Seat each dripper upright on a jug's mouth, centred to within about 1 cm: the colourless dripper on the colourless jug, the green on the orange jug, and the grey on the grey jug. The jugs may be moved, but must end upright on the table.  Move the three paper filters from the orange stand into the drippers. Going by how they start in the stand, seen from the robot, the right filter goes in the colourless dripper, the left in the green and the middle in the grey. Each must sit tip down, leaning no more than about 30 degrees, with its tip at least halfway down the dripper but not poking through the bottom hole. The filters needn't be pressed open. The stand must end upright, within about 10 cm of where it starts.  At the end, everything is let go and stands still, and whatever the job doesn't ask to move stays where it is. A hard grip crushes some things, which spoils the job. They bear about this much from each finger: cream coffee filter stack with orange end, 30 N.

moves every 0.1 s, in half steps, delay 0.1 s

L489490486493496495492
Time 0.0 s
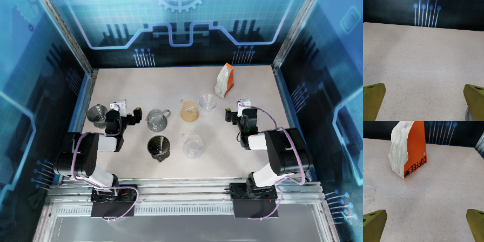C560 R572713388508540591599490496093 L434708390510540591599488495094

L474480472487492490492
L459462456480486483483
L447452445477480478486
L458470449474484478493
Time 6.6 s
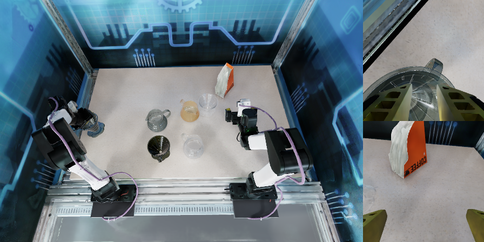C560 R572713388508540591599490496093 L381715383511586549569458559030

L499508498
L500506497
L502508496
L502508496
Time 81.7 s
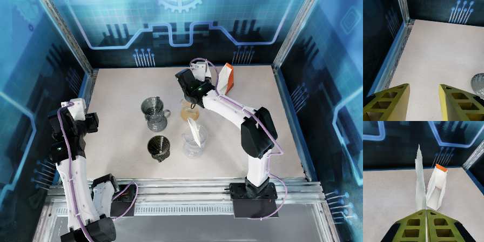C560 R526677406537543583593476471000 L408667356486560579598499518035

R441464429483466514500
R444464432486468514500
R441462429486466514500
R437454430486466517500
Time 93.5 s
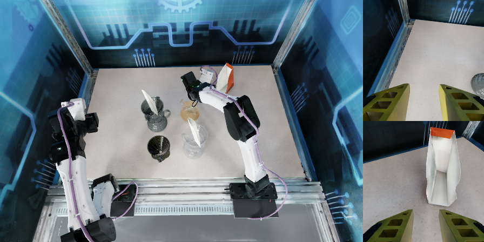C560 R537707420552551568583488446029 L408667356486560579598499518035

R534490516519522497500
R531490516519520497500
R531494516517520496500
R533496512515518496500
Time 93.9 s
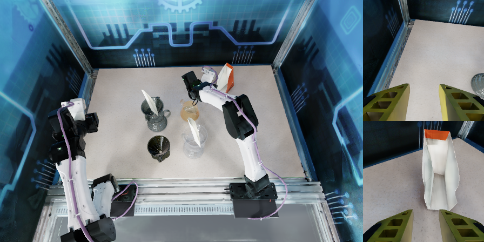C560 R540708422556549567580490441029 L408667356486560579598499518035

R531494513515518496500
R530492511515518496500
R523488509516516497500
R519486505513514497500
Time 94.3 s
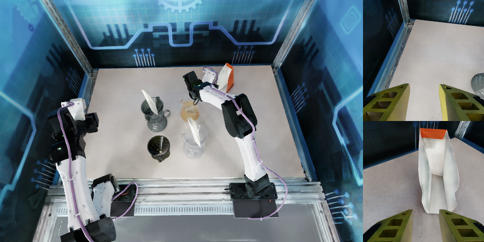C560 R542710424559548566578490438029 L408667356486560579598499518035

R518484503513512497500
R518484503512512495500
R518486500512512495500
R516488500510510497500
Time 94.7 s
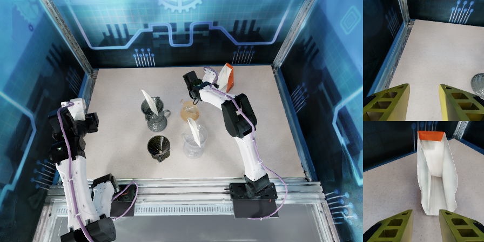C560 R542709424560546565576491436029 L408667356486560579598499518035

R511492501506506498500
R508496501
hold
hold
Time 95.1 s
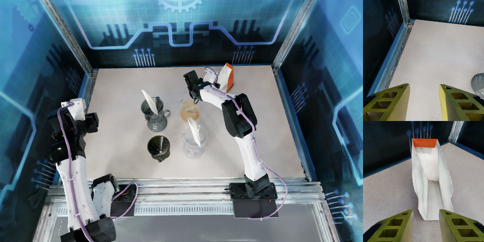C560 R544708425563543565574493433029 L408667356486560579598499518035

R499504498
R497504497
R497504497
R499504498
R499504498
R499504498
R499504498
R499504498
R499504498
R499504498
R499504498
R499504498
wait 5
R503512510499502498488
R508522519497504497488
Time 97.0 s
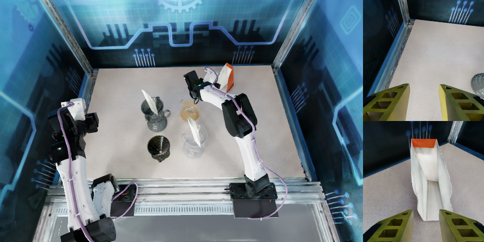C560 R544708424563543565574493433027 L408667356486560579598499518035

R509522521497504497492
R515514524497506497491
R518502524500508497491
R516494526500508497500
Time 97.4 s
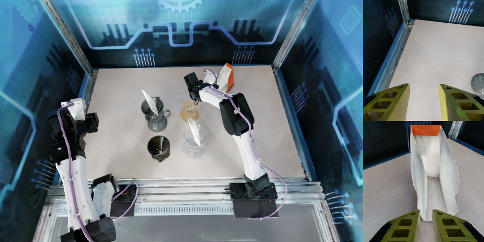C560 R545714427565543563573490432011 L408667356486560579598499518035

R517498517499506496500
R519500513496506493500
R519500510495506494500
R521498513496506493500
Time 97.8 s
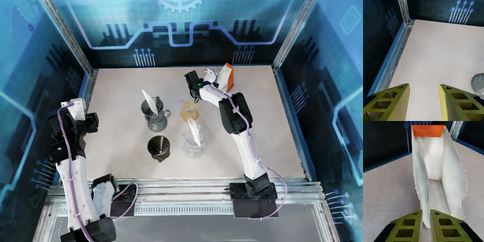C560 R546715430566543562571490431008 L408667356486560579598499518035

R525496511496506493500
R522494508496506493500
R516492507498504494500
R511490504498504494500
